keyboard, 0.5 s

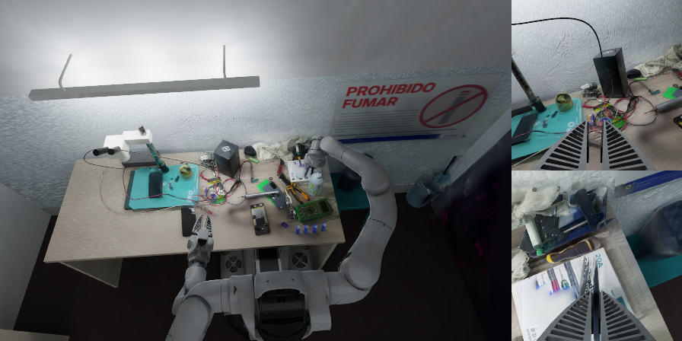R 270 1294 836, 10 94 32, 96 0 -29, 8. L -251 1183 502, -4 37 93, 96 28 -7, 18. Camera 1367, -2 85 53, 100 2 0

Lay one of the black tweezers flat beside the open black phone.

R> a20 r14 s8 i1 q2 j1 x4
